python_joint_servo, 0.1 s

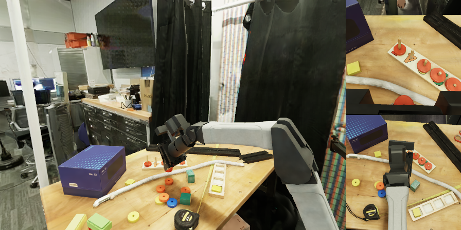R joints 6 115 105 -31 7 5, 536 37 63, 75 -5 -66, -5 -100 1, 32. Camera 66 440 447, 71 -66 -25, -69 -73 -4
arm.servo_j([0.100, 2.008, 1.833, -0.546, 0.123, 0.093])
arm.gripper.move(0.032)

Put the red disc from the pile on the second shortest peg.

arm.servo_j([0.047, 2.009, 1.839, -0.488, 0.198, 0.152])
arm.gripper.move(0.021)
